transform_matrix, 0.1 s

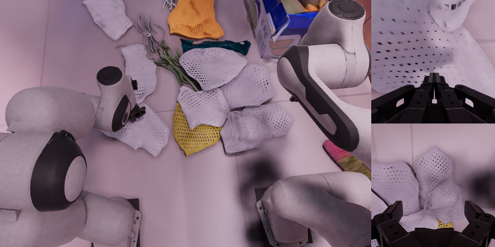R 334 -305 303, -1 0 -100, -100 -1 1, 85. L 353 228 82, 0 0 -100, 0 -100 0, 1. Camera -43 40 1074, 34 -1 -94, -7 -100 -1
right matrix: 0.005 -1.000 -0.006 0.334 -1.000 -0.005 -0.002 -0.305 0.002 0.006 -1.000 0.303; gripper: 0.085
left matrix: 1.000 0.003 -0.002 0.353 0.003 -1.000 0.004 0.228 -0.002 -0.004 -1.000 0.082; gripper: 0.001

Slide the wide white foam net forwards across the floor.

left matrix: 1.000 0.001 -0.004 0.354 0.001 -1.000 0.003 0.228 -0.004 -0.003 -1.000 0.072; gripper: 0.000
